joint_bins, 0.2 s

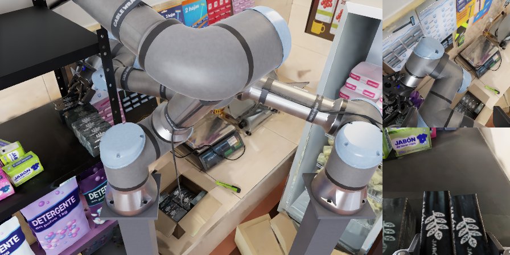R joints -27 -173 -11 -63 131 -57, 405 593 715, -45 56 -69, 78 63 0, 77. L joints -44 -54 -111 -85 70 41, 379 368 1082, 48 -1 -88, 1 -100 2, 87. Camera -580 132 1423, 76 0 -64, -1 -100 0

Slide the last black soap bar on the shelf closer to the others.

129 123 137 132 132 150 225 128 128 128 128 128 128 254
